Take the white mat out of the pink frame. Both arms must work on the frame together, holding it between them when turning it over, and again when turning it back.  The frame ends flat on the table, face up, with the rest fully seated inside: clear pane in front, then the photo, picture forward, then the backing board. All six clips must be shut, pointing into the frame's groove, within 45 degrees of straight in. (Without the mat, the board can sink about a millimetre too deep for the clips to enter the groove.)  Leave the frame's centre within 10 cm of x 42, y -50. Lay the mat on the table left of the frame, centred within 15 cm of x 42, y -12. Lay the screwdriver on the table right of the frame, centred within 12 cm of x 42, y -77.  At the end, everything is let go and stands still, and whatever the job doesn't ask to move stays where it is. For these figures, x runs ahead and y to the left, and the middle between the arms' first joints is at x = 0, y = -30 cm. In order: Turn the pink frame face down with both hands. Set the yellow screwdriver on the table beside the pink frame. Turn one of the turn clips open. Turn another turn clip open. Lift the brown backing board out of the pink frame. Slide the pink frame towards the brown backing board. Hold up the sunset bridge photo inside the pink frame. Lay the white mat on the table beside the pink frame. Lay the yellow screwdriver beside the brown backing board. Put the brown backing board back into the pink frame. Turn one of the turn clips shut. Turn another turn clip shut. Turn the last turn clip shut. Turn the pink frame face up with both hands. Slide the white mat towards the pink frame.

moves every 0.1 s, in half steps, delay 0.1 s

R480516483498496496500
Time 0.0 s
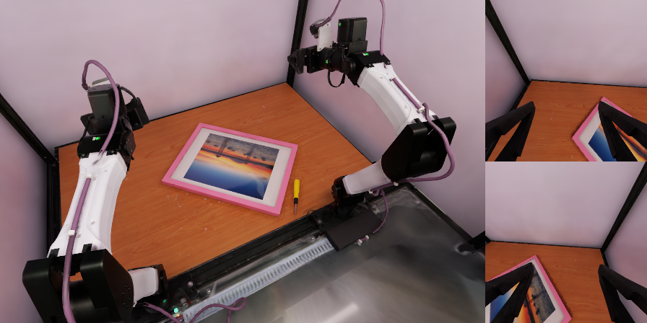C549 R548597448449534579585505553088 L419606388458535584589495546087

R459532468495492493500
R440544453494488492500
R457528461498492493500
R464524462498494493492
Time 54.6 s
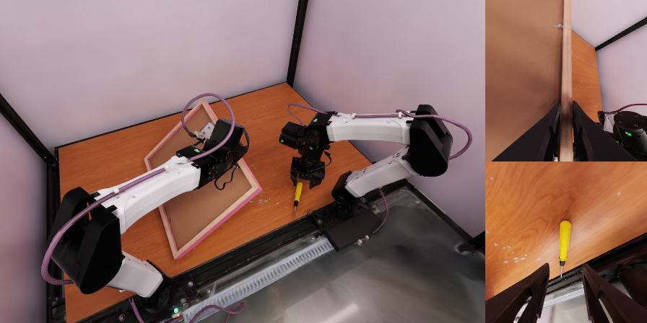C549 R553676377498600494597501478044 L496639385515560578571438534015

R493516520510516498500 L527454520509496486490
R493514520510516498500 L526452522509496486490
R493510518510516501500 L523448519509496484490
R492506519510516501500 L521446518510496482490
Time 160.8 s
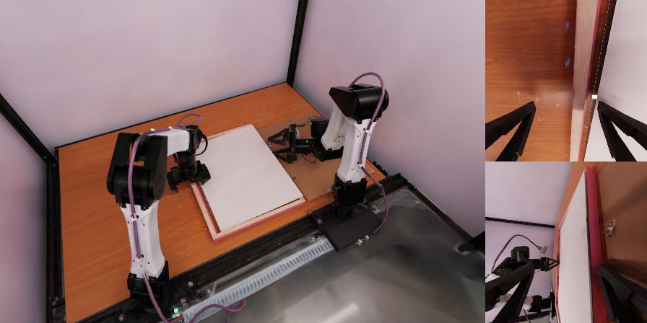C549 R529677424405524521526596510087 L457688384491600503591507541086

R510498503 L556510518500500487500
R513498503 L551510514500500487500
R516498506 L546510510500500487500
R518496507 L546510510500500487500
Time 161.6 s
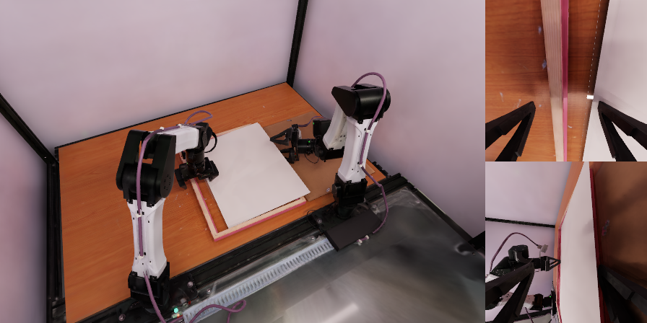C549 R531677424405523520526596509087 L463688388491600504591506541086

R506496508 L539510504499500489500
R506496508 L533510501499500489500
R505496507 L530510499499500489500
R503496505 L530510499499500489500
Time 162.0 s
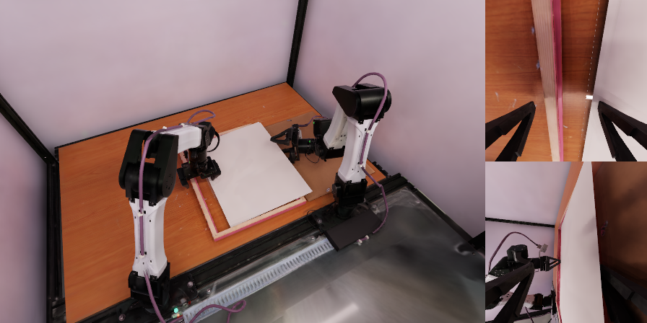C549 R532677425405524520526596509087 L464688389491600504591506541086

R499496504 L528510500499502489500
R497496503 L528510500499502489500
R499496502 L528510500499502489500
R499496502 L528510500499502489500
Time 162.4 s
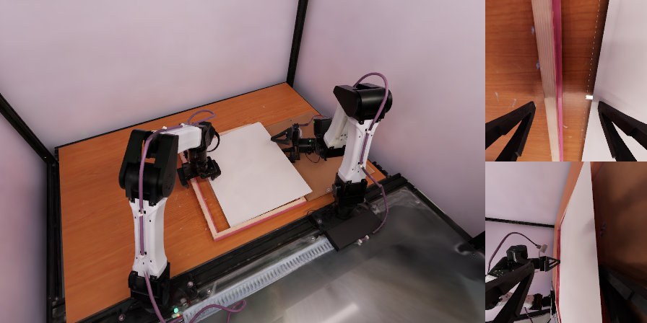C549 R532677425405524520526596510087 L465688389491600504591506542086

R499496502 L528510500499502489500
R499496502 L528508500499502489500
R499496502 L528510500499502489500
L528508500499502489500
L528510500499502489500
L528510500499502489500
L528510500499502489500
L528510500499502489500
R509498505 L518502500499502489500
R518498510 L508496499499502489500
R528500513 L510484498499502489500
R532504511 L511472499499502489500
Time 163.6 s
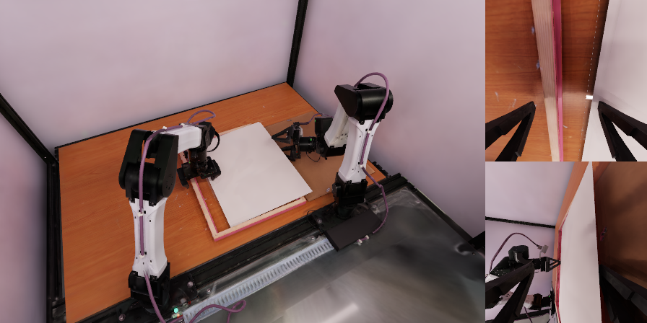C549 R533676427405523521526596512087 L465688389491600504591506542086

R530510504 L516464500500502487500
R528512500494496498500 L516456500502502488500
R519512493493496499500 L525458508505502488486
R510512488493496499500 L532460514506502487486
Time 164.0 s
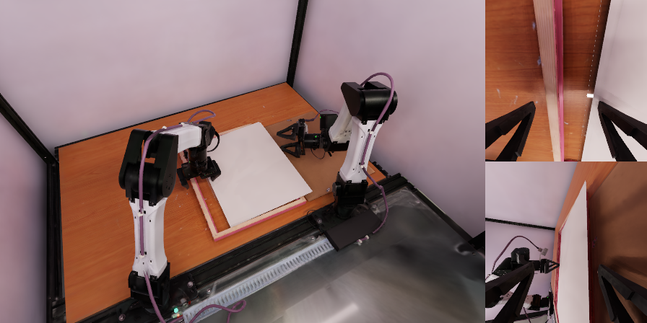C549 R538675431405523522526596513087 L465687388491600502591507541084

R503512484493496499500 L539464519507502485476
R500510484493496499500 L541470519509502484484
R502508488494498500500 L547478516507502485476
R501506490 L551484514506502484485
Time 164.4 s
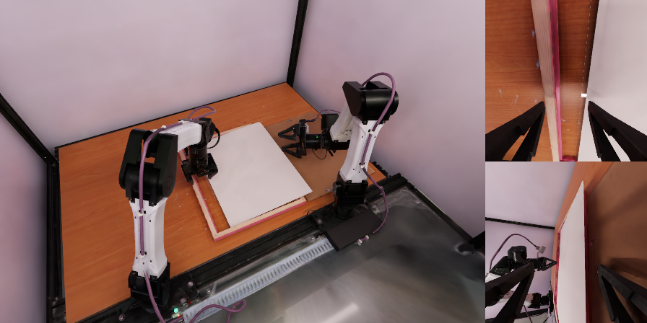C549 R539676430405523521526596513087 L466685389493600504591505541056

R501504493 L550486518506500484476
R501504496 L547488519506498484484
R501504496 L543490518507498485490
R501504496 L540490518507498485485
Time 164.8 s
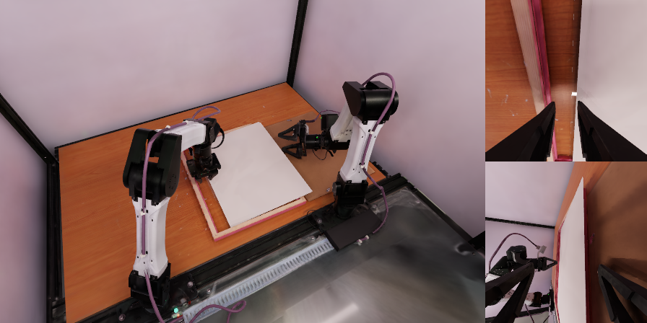C549 R539676429405523520526596512087 L470686390495600503591503540029

R500504497 L540492518507500485485
R500504497 L539494519507500485491
R500504497 L540494521509500486500
R500504497 L537488521509500486500
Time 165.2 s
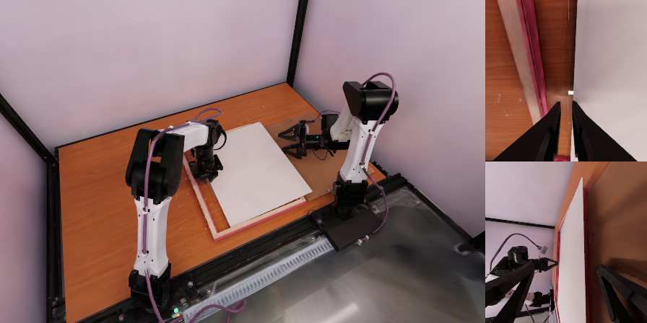C549 R539676429405523520526596511087 L471687390495600502591503541015

R500502497 L534484521509500486500
L529482522509498486500
L527480520509498486500
L526480519509498486500
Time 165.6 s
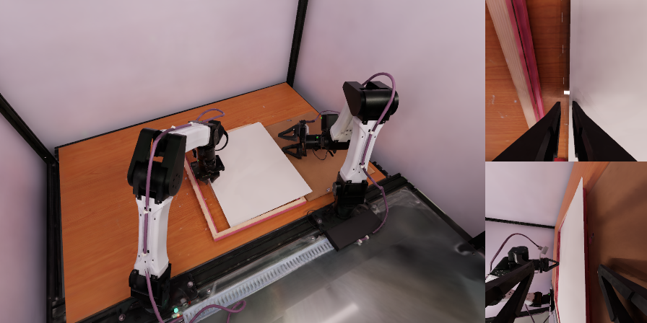C549 R539677429405523520526596511087 L473688390496600502591503541015

L526480519509500486500
L523482516509500489500
L517484511506500492500
L510488506504500495500
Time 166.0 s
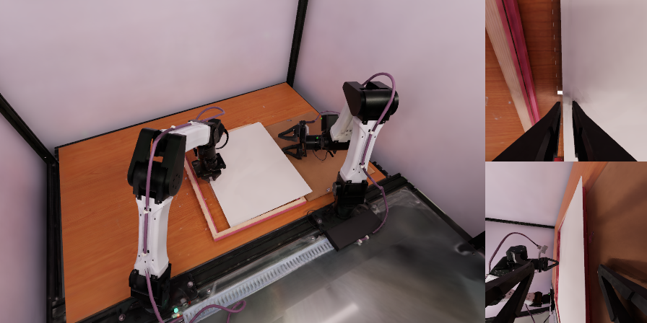C549 R539677429405523520526596511087 L475687392499600504591499541015

L506488505
L502490504
L499492502
L498494499
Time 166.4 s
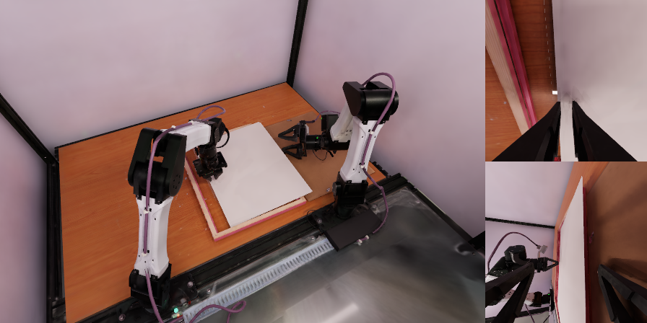C549 R539677429405523520526596511087 L476687392501600505591497541015

L498494499
L498494499
L498494499
L498496499
L498496499
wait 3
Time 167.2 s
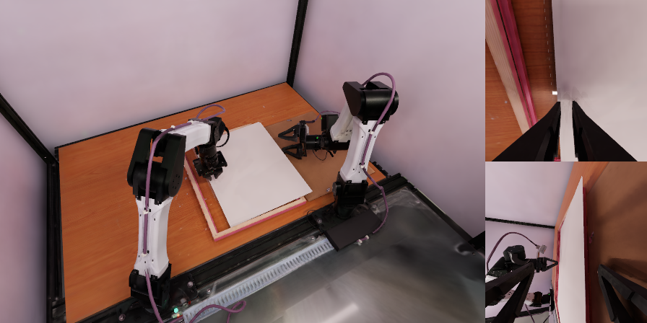C549 R539677429405523520526596511087 L476686393502600506591496541015

L498502496
L498502496
L498502496
L498502496
L500508497
L500514497
L500518497
L500524497
L498528499
L500524500
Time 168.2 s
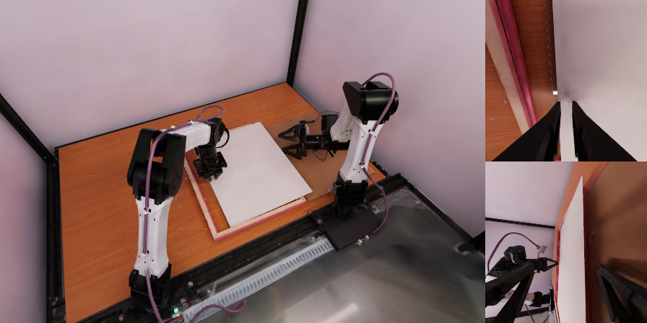C549 R539677429405523520526596511087 L476686392502600506591496541015

L500522500
L502518501
L500518500
L500518500
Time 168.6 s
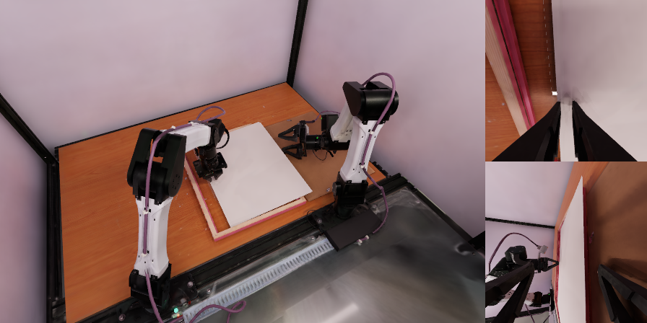C549 R539677429405523520526596511087 L476687392502600507591496541015

L498518499
L498516499
L498516496
L500514497
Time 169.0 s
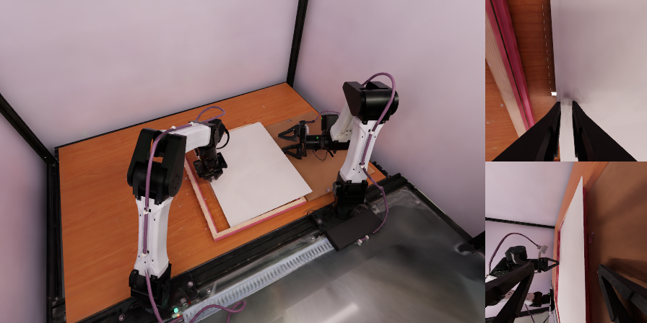C549 R539677429405523520526596511087 L476687393502600507591495541015

L500514497
L500512497
L498510499
L498508499
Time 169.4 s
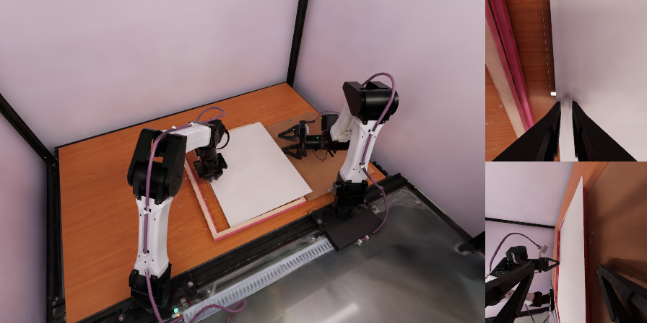C549 R539677429405523520526596511087 L476688393502600507591495541015

L500508497
L500508497
L503508500499500502509
L507508501499500502509
L515506504500500500520
L522506508498500499514
L527506512500500497523
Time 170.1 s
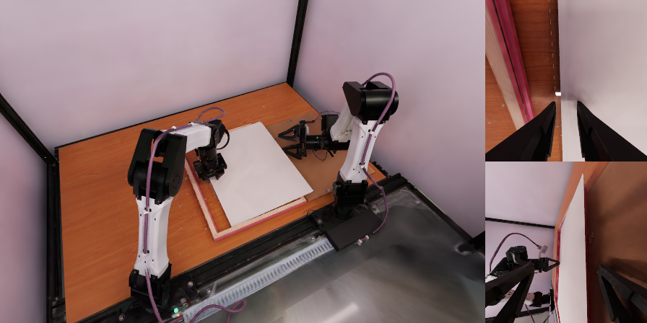C549 R539677429405523520526596511087 L476688393500600507591497541032

L528506510500500497515
L523506506500500497510
L523506506498500499514
L525504508498500499514
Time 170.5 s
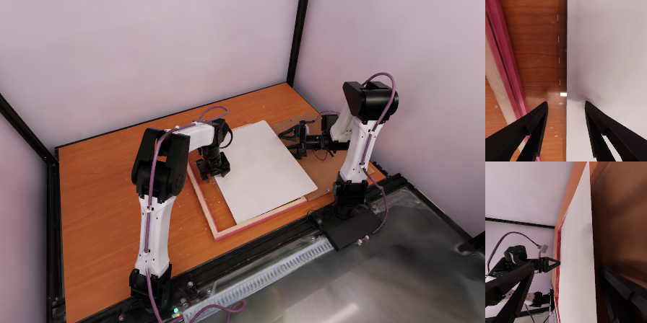C549 R539677429405523520526596511087 L478688394500600507591497541053

L522506505498500499508
L517506501
L510506498
L510506498
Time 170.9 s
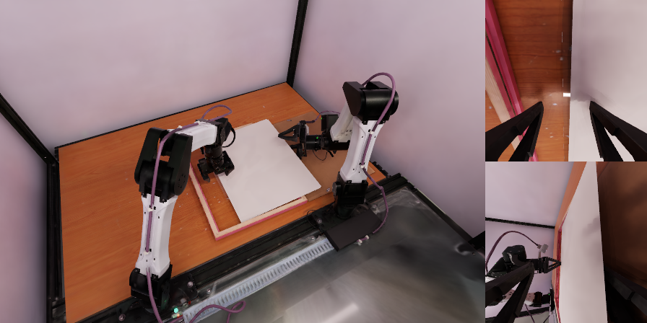C549 R539677429405523520526596511087 L480688395501600508591496541063

L510506498
L510506498
L510506498
L510506498
L510506498
R512500505 L510506498
R519498508 L510506498
R525496511 L510506498
R518492513 L510506498
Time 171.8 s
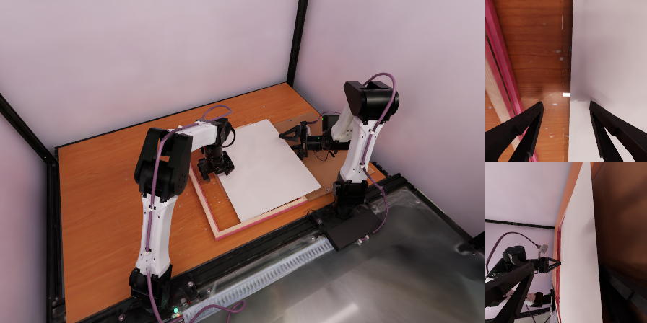C549 R541677429405524521526596509087 L480688395501600508591496541063

R514492512 L510506498
R514490509 L510506498
R517490511 L510506498
R518490513 L510506498
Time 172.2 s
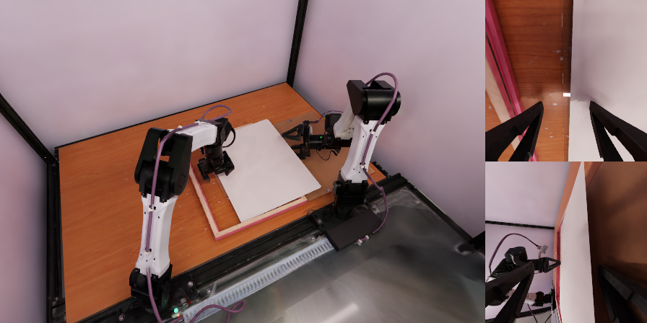C549 R543677430405524521526596508087 L480688395501600508591496541063

R518488513506498500500 L510506498
R511488509506496500500 L508506496
R506488505504496501500 L510504498
R502486504506496502500 L510506498
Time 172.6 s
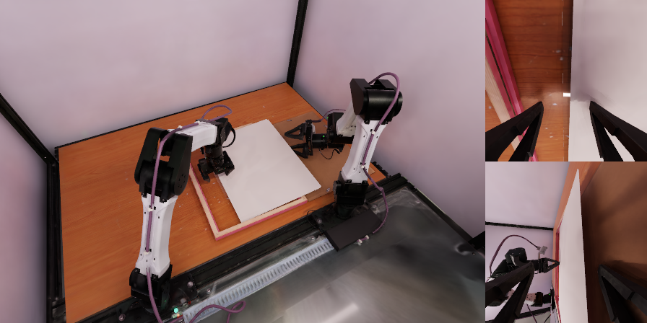C549 R545678431406525521527596508087 L480688395501600508591496541063

R502486504506496502500 L510506498
R500486506506498502500 L510506498
R500486506506498502500 L510506498
R500486506506498502500 L510506498
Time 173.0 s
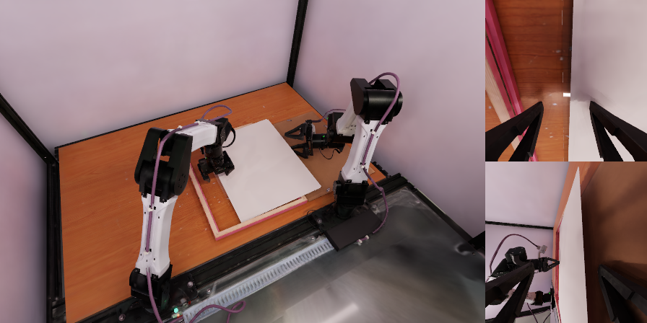C549 R545678431405525520527596508087 L480688395501600508591496542063

R500488506506498502500 L510504498
R500488506 L508506496
R500492503 L510506498
R499494502 L510506498
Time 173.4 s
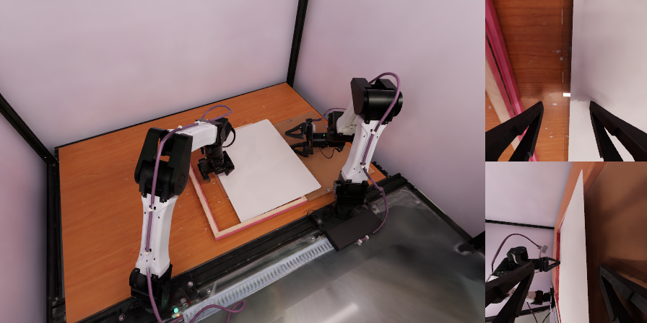C549 R546677432405524520526596510087 L480688395501600508591496542063

R499496502 L508506496
L508506496
L508506496
L510506498
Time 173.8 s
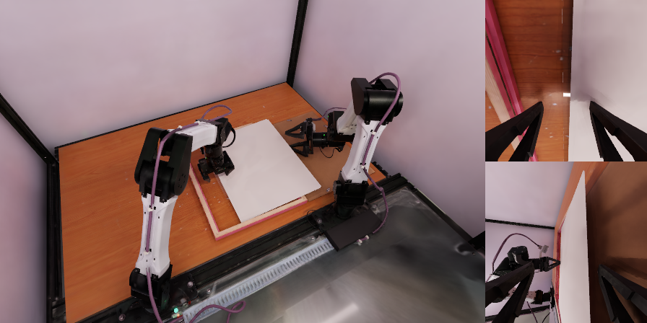C549 R546676432405523520526596511087 L480688395501600508591496542063

L508506496
R503494503 L508506496
R509488505 L510506498
R507480504 L510506498
R507476501 L510504498
R504484495 L508506496
R501494493 L508506496
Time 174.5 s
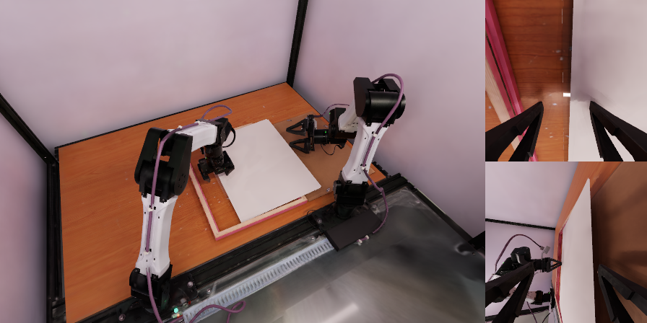C549 R546673433405523521526596513087 L480688395501600508591496542063

R501502496 L508506496
R501504496 L508506496
R501502496 L508506496
R501502496 L508506496
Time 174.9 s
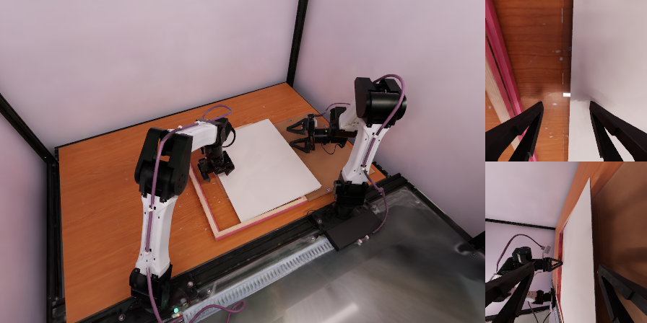C549 R547672433405523521526596512087 L480688395501600508591496542063

L508506496
L508506496
L508506496
L508506496
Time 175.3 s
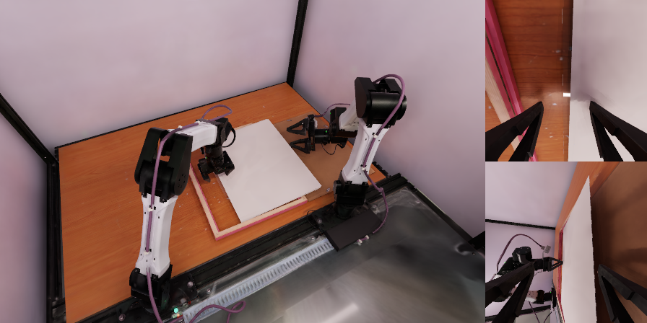C549 R547672432405524520526596511087 L480688395501600508591496542063

L508506496
R500494500 L508506496
R500488500 L508506496
R500482500 L508506496
R500478500 L508506496
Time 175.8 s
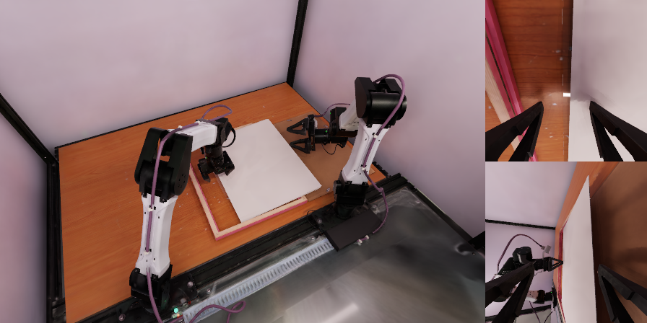C549 R547672432405524520526596510087 L480688395501600508591496542063

R500482500 L508506496
R499488502 L508506496
R499494502 L508506496
R499496502 L508506496
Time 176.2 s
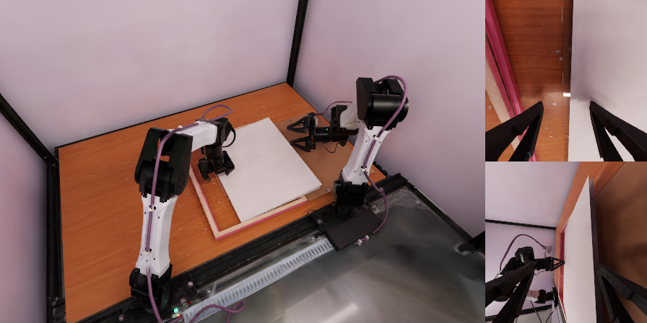C549 R547670432405524520526596510087 L480688395501600508591496542063

R499496502 L508506496
R499496502 L508506496
R499496502 L508506496
R499496502 L508506496
L508506496
L508506496
L508506496
L508506496
R494498498 L508506496
R488498495 L508506496
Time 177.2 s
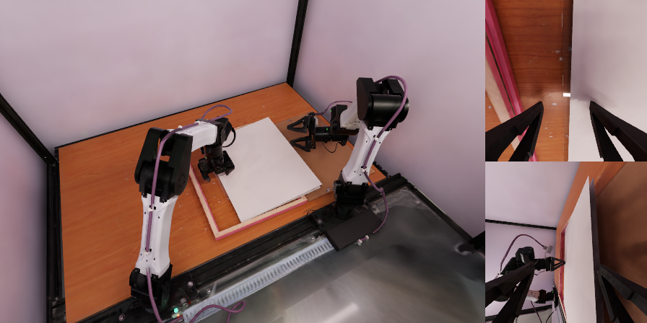C549 R547669432405523520526596510087 L480688395501600508591496541063

R481494492 L508506496
R473496482 L508506496
R470500477 L508506496
R470500480493502499500 L508506496
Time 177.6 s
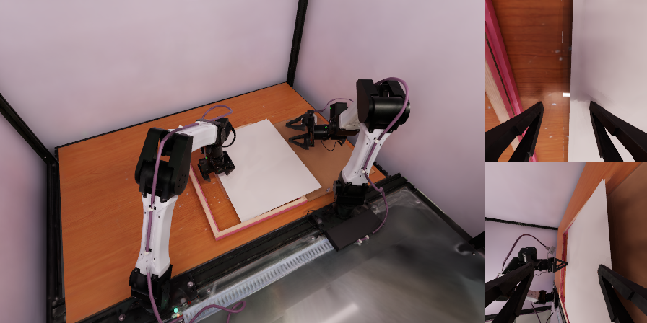C549 R544666432404522520525596513087 L480688395501600508591496541063

R479510488493504499483 L508504496
R486520491492504501483 L508502496
R494532495492506501471 L508502496
R495538496492506501481 L508502496
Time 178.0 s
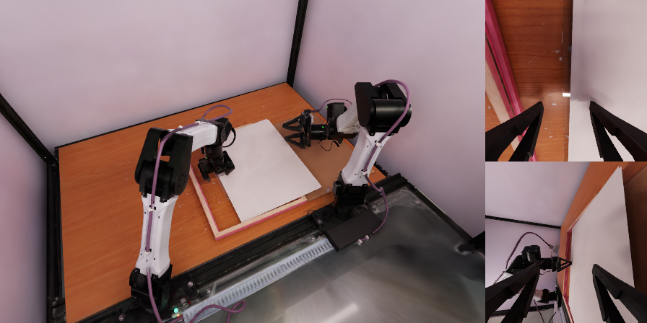C549 R541664431404519519522597514068 L480688395501600508591496542063

R497548495489504501471 L508502496
R498548493490502502482 L508502496
R500546494492502504471 L508502496
R501544490492502504481 L508502496
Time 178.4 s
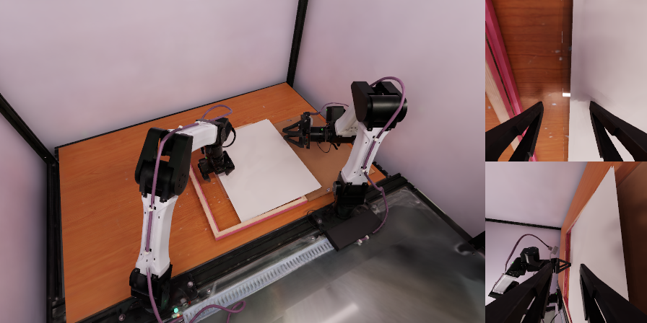C549 R541667431404517520520597511033 L480688395501600508591496542063

R502540491493502502488 L508502496
R504536493494502500482 L508502496
R504536493494502500482 L508502496
R505538491494502500492 L508502496
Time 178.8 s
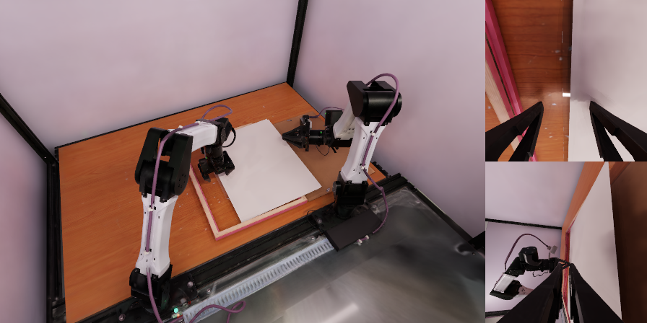C549 R541670431403515519517598510004 L480688395501600508591496542063

R503534490493502499500 L508502496
R505528491493504499500 L508502496
R505524491494504498500 L508502496
R505524491494504498500 L508502496
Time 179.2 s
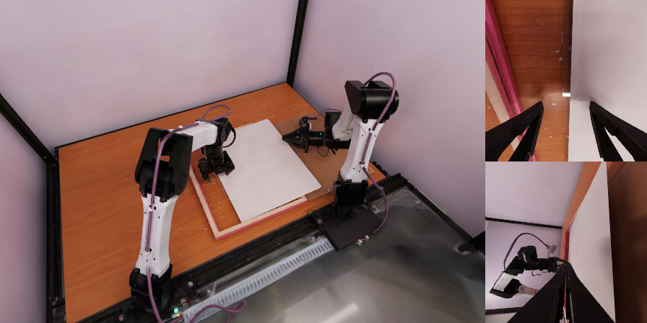C549 R541672431403514518516598511000 L480688395501600508591496542063

R503526490491504498500 L508502496
R503526490491504498500 L508502496
R502524491491504498500 L508502496
R503516497494504498500 L508502496
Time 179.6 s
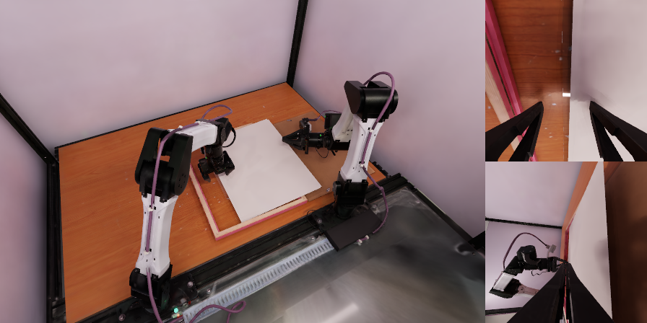C549 R541673430403514518516598509000 L480688395501600508591496542063

R502508501 L508502496
R502504504 L508502496
R502504504 L508502496
R500504503 L508502496
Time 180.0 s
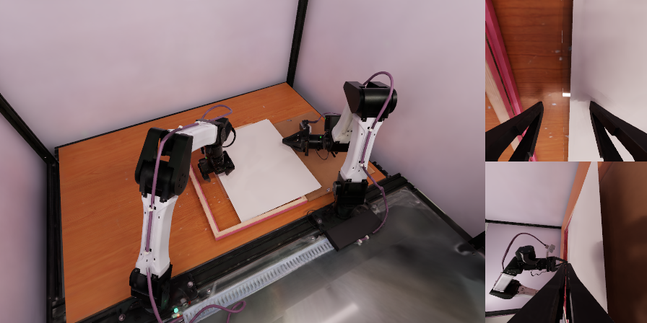C549 R541674430403515519517598508000 L480688395501600508591496542063

L508502496
L508502496
L508502496
L508502496
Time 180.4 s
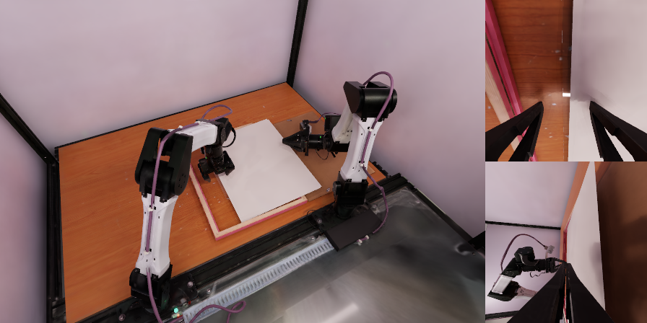C549 R541675430403516520517598507000 L480688395501600508591496542063

L508502496
R520500507 L508502496
R541500516 L508502496
R558496525503498497514 L508502496
R561486527505494497509 L508502496
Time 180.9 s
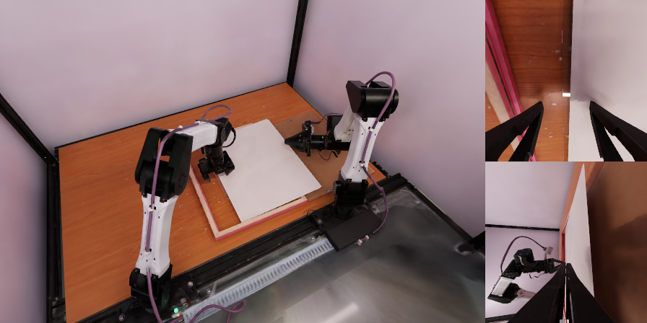C549 R545676433404518522519598505001 L480688395501600508591496542063

R546484507504490495525 L508502496
R533484489500490497516 L508502496
R515492476497490497533 L508502496
R499498473497492497523 L508502496
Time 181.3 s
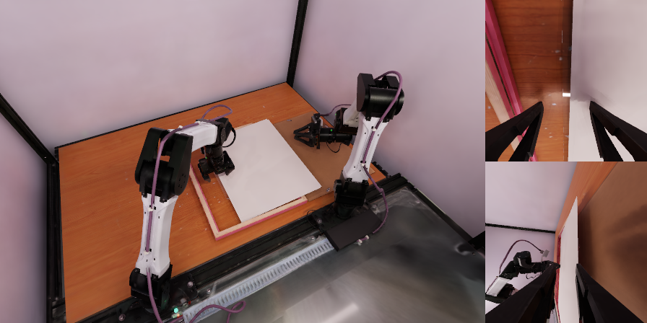C549 R554675438405522523525596510030 L480688395501600508591496542063

R487500476500494497536 L508502496
R483500486503496497523 L508502496
R474496484503496500532 L507502495
R469488487503496500519 L508502496
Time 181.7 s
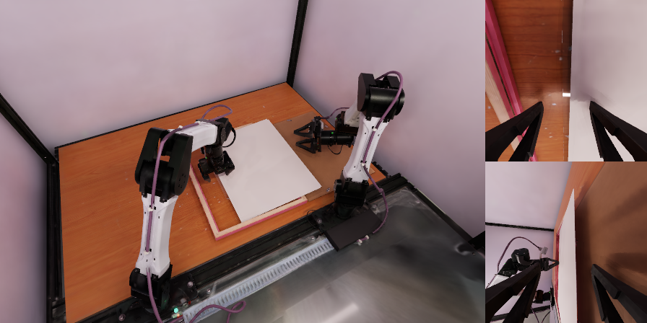C549 R554677435405524521526596509072 L480688395501600508591496542063

R470480493506498500512 L508502496
R480480499506498500500 L508502496
R483480501 L508502496
R483480504507500501500 L508502496
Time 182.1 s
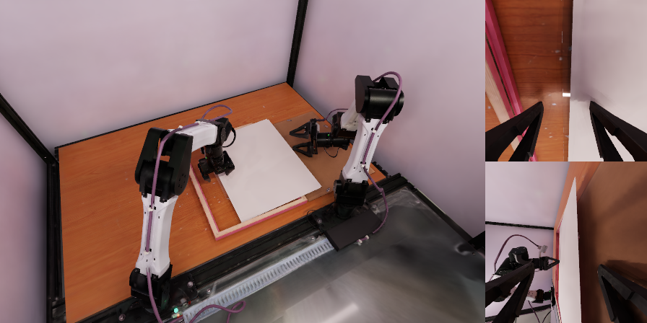C549 R550677433405524520527596508087 L480688395501600508591496542063

R478482498 L508502496
R480482496 L508502496
R485478503507498501500 L508502496
R488476505507498501500 L508502496
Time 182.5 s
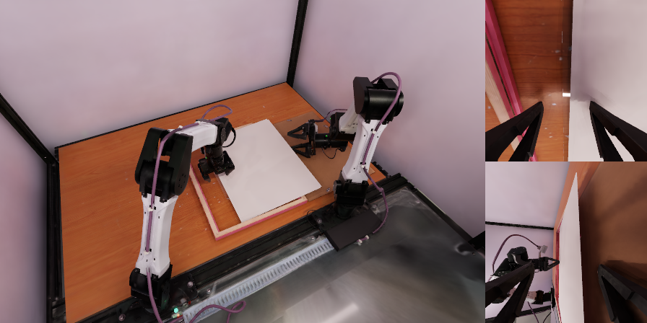C549 R548677432405524521527596508087 L480688395501600508591496542063

R489476504504498501500 L508502496
R490480499 L508502496
R491482498 L508502496
R494484498 L508502496
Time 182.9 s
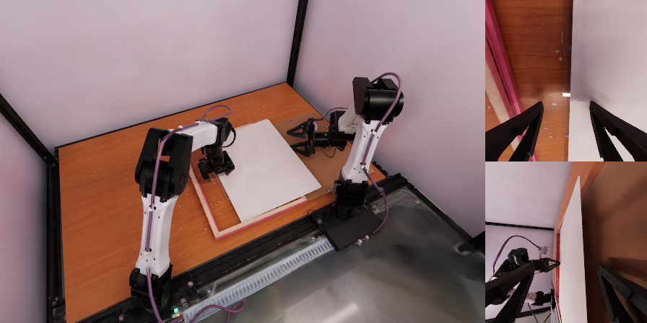C549 R547676433405524521527596508087 L480688395501600508591496542063

R493484499506496500500 L508502496
R493484499507496501500 L508502496
R494486498 L508502496
R496490499 L508502496
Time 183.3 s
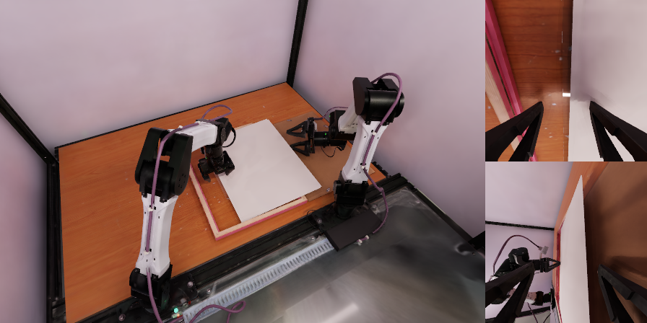C549 R547675433405524521527596510087 L480688395501600508591496542063

R498496499 L508502496
L508502496
R497488497 L508502496
R497478497 L508502496
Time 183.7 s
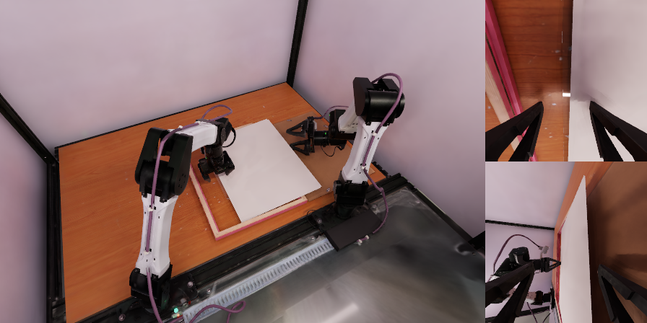C549 R547675433405524521527596511087 L480688395501600508591496542063

R498468499 L508502496
R498464499 L508502496
R499476502 L507502495
R500486503 L508504496
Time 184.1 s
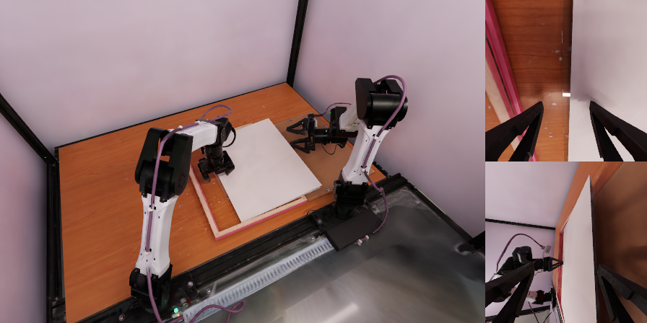C549 R546671432405524521527596512087 L480688395501600508591496542063

R500494506 L508504496
R500494506 L508504496
R499494507 L507504495
R501494508 L508504496
